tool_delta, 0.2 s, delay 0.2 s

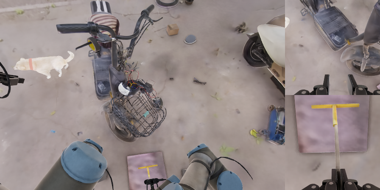R 64 1146 -167, 0 100 1, 99 0 13, 9. L -532 524 328, 18 89 42, 92 0 -39, 32. Camera 1467, 0 90 43, 100 0 0

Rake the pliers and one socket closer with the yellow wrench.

R518502481500495499491 L500500500500500500499
